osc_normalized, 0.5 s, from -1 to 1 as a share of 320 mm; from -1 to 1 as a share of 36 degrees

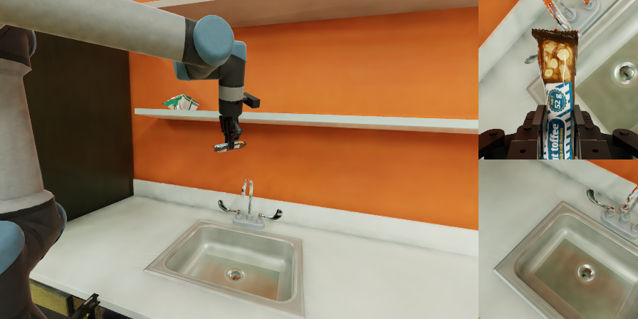R 507 -227 398, 38 14 -92, -60 -72 -35, 18. Camera -128 -468 456, 94 30 -17, 31 -95 5

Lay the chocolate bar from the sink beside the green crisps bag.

[-0.097, 0.189, 0.229, 0.182, -0.107, -0.341, 1.00]
